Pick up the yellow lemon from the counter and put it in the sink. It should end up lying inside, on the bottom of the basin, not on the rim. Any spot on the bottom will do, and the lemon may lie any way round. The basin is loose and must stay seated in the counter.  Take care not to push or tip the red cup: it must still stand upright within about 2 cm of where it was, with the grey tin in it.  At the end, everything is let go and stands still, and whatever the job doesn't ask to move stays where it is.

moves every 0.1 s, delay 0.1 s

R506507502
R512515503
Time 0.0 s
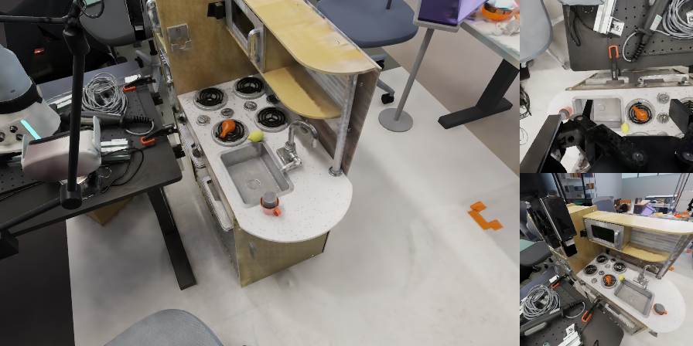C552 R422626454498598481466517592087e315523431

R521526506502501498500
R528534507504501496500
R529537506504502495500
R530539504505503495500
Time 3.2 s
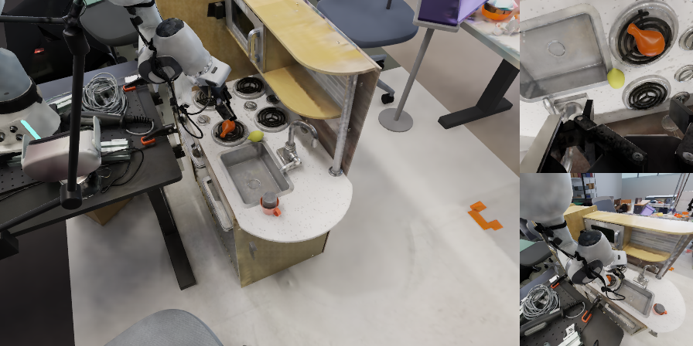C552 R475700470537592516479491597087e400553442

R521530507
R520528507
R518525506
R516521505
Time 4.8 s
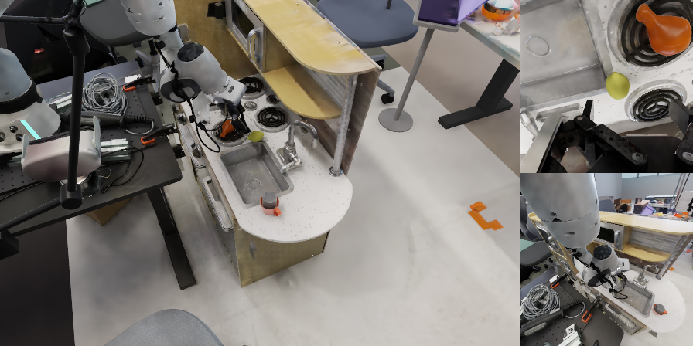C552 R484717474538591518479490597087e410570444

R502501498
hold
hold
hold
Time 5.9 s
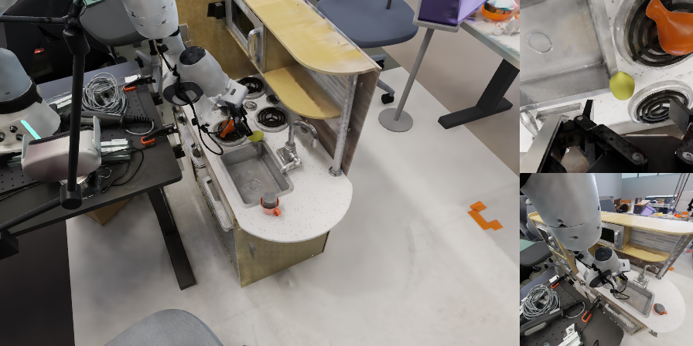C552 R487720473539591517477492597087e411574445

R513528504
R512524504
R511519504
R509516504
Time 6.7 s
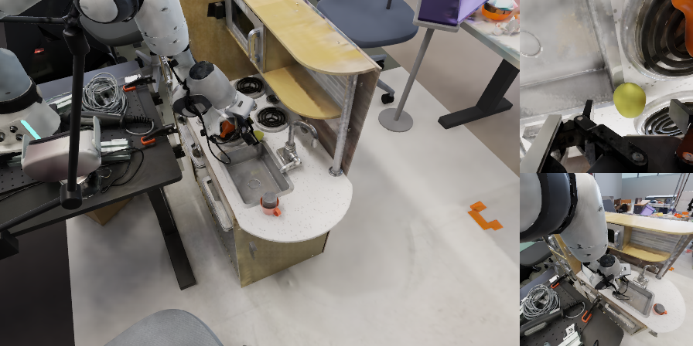C552 R492732474540590517478492597087e414586446

R504511502
R502508501500500502460
R501506501500500502460
R500503500500500502460
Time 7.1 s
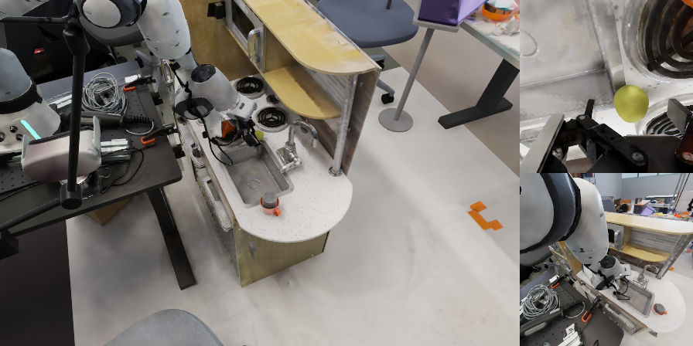C552 R493734475540590517478492597079e415589446

R500502500500500502460
R499501500500500503460
R499502500500500503460
R499501500500500502460
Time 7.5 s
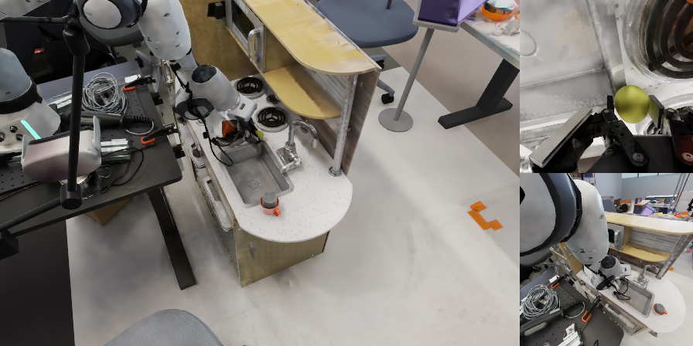C552 R493734475540590517478492597040e415589446

R498501500500500502463
R497501500500500502464
R497501500500500501464
R497501500500500501464
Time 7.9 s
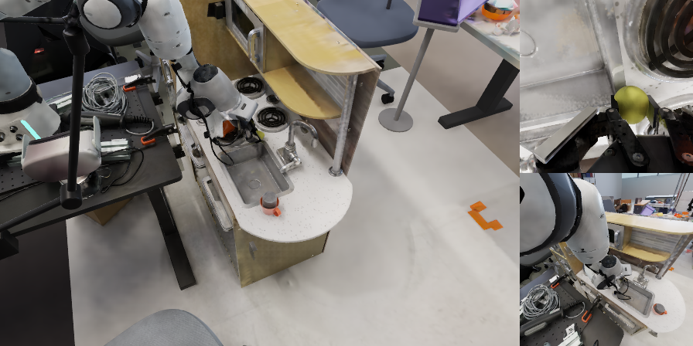C552 R493734475539590517478492597035e415589446

R497501500
R497501500
R497501500
R497501500
R497501500
R497501500
R497501500
R498501500
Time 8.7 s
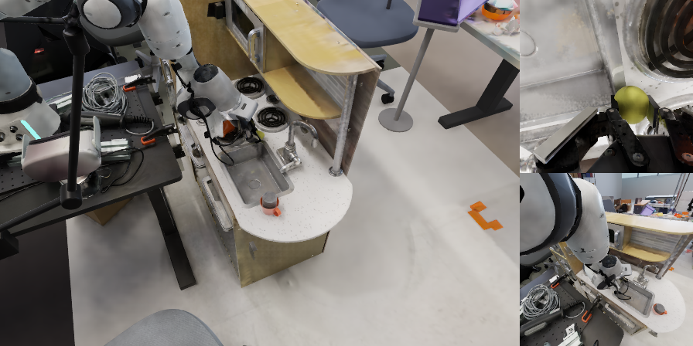C552 R493734475539590517477492597035e415589446

R498500500
R498500500
R498500500
R498500500
R498500500
R498500500
R498500500
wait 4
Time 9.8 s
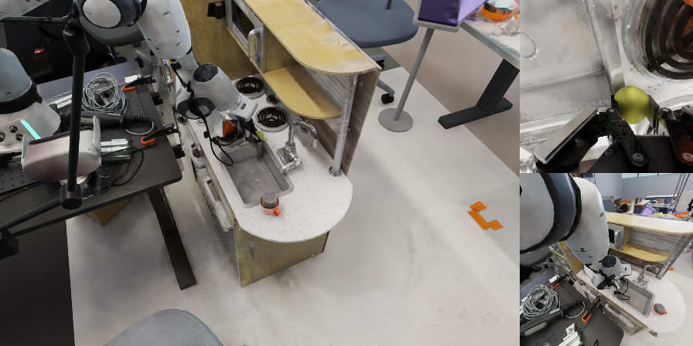C552 R493734475538591517478491597035e415588446

hold
R499493497
R497486495
R496477484499500501490
R497467474498501501490
R502464462496501502490
R505465454495501502490
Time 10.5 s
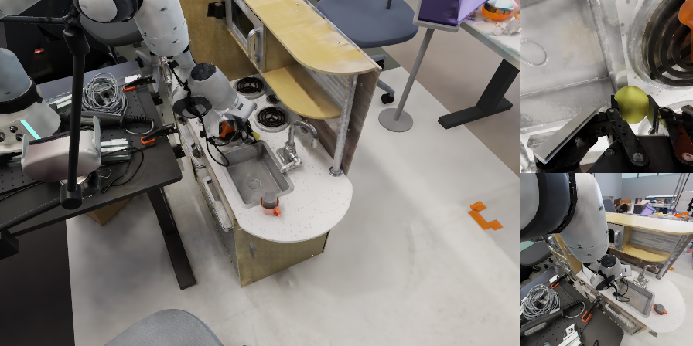C552 R489732471536592515478493597035e414585445

R506470457495501502490
R507481457494501502490
R508491458493500503490
R509496463494500502490
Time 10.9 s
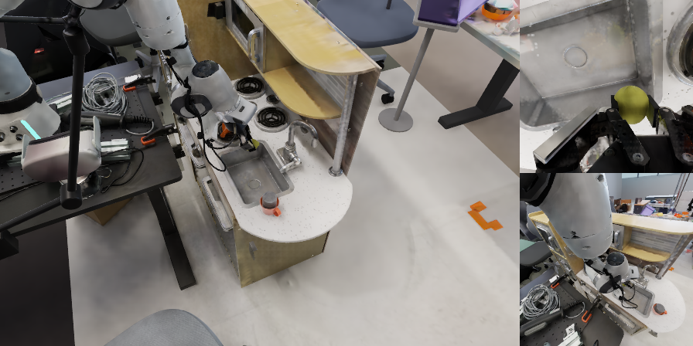C552 R488728457531595508481498598035e413577442

R512506466494499502490
R516514470493499502490
R519517475494498501490
R522527484495498499490
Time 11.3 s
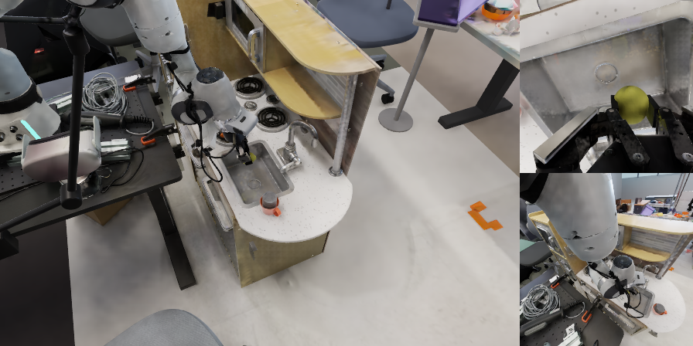C552 R486731445524597501483503599035e413578441

R522533491497497497490
R522536496499497496490
R522533499499497495490
R523528501500497495490
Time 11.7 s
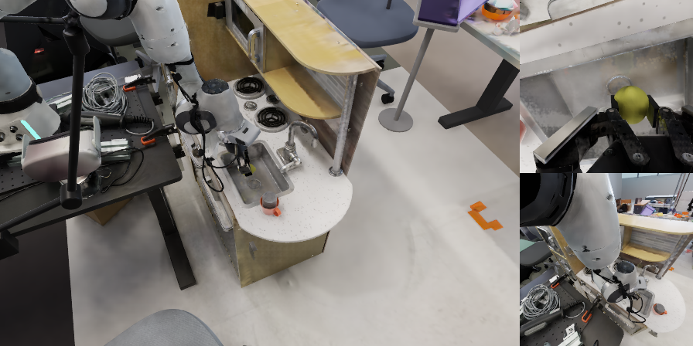C552 R486740440521598497483506598035e414585442

R525521502500497494490
R525516503500498494490
R524511503500498494490
R523509503500498494490
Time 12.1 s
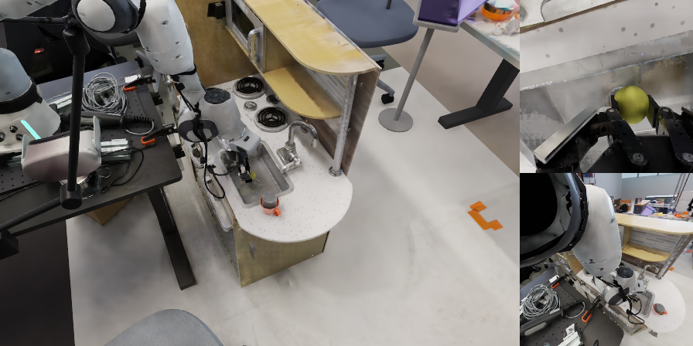C552 R486747440520598497483506598035e416592442

R522508503501498494490
R522508503501498494490
R521508503501498494490
R521506503501498494490
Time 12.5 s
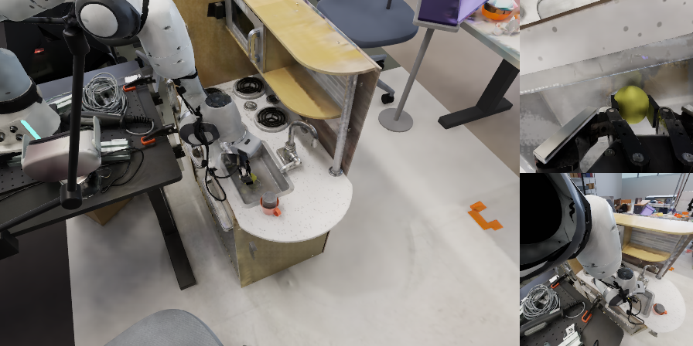C552 R486750440520598497483507598035e416595442

R521503503501498494490
R521501503501498494490
R520499503501498494490
R519499503501498494490
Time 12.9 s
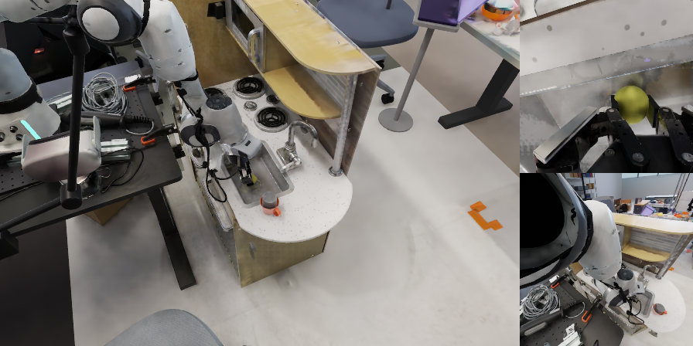C552 R487751440521598497483507598035e416597442

R517499503501498495490
R512500502501499496490
R507500502
R502500501
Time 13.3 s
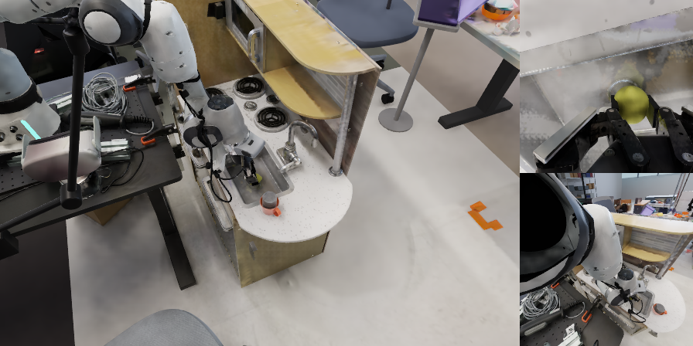C552 R491751440525597497481507598035e416598442

hold
hold
hold
hold
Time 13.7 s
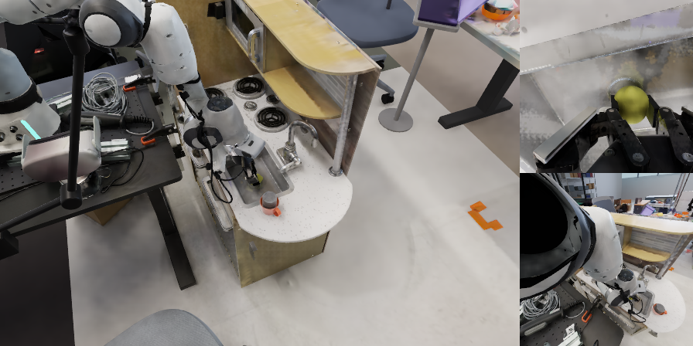C552 R492752440526597498481507598035e416599442

hold
hold
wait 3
R499498500500500500540
R499497500500500500540
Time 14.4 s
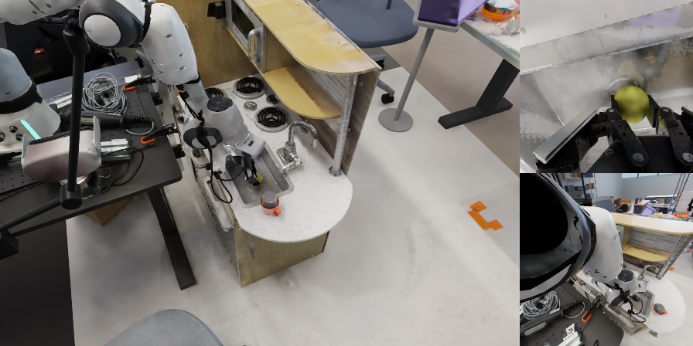C552 R492752441526597498481507598035e416599441

R498494500500500500540
R498491500500500501540
R495474500500500501534
R492458500500500501525
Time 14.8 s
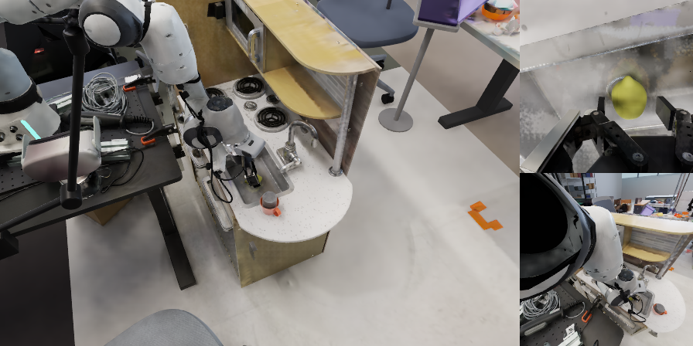C552 R492751441526596498481507598067e416597441

R488439501500500501515
R485424501500500501506
R481416501
R477414501
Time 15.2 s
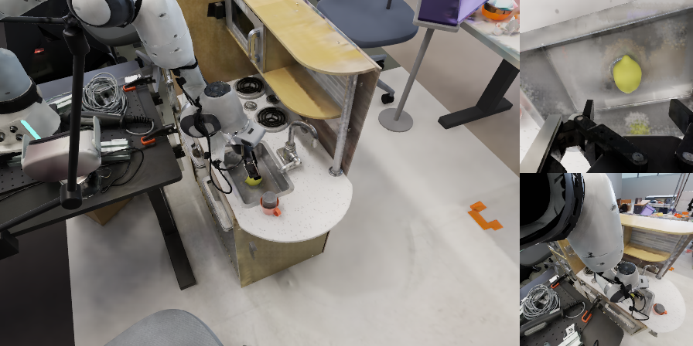C552 R493736441528596499482507598087e414585441

R477438501499500503500
R478462501499500504500
R481484501499500505500
R486497501499500504500
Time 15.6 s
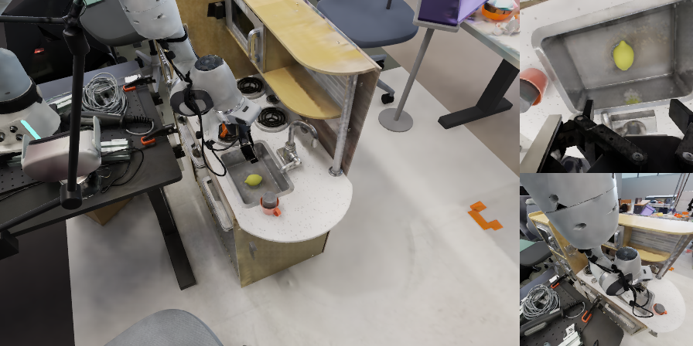C552 R490717441529596499482507598087e409568441

R491501501499500503500
R494500501499499503500
R497499501
R499498500
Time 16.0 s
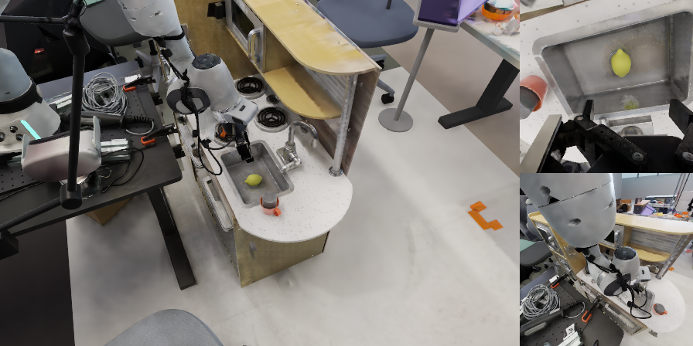C552 R487718441526596499481506598087e408567441

R501497499
R501498498
R501499497
R501500498
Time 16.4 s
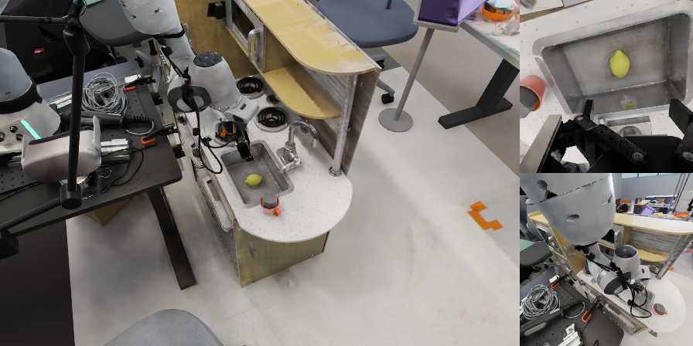C552 R487717441525597499481506598087e408566441

hold
hold
hold
hold
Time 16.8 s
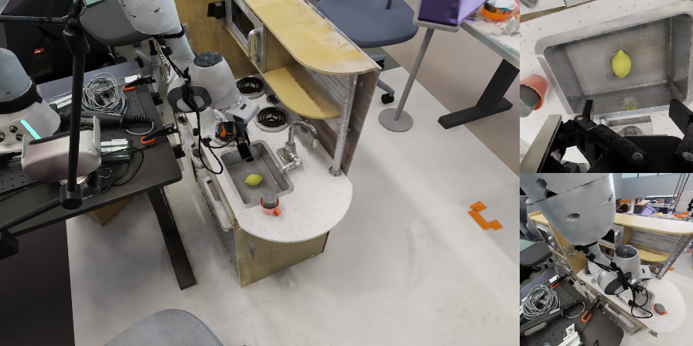C552 R487717441525597498480507598087e408566441

hold
hold
hold
hold
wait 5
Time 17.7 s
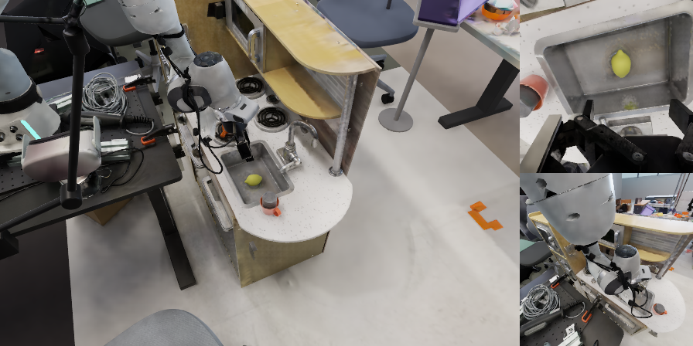C552 R487717441525597498481507598087e408566441

hold
hold
hold
hold
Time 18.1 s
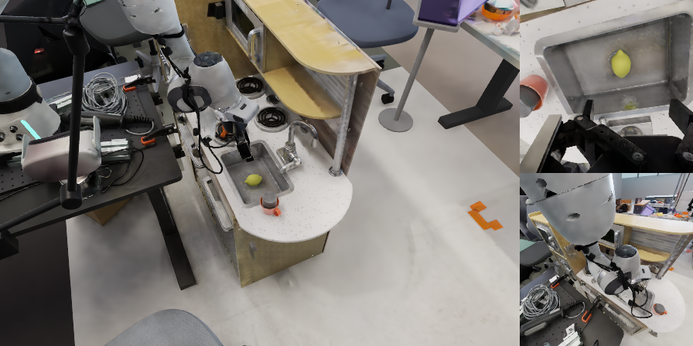C552 R487717441525597498481507598087e408566441

done
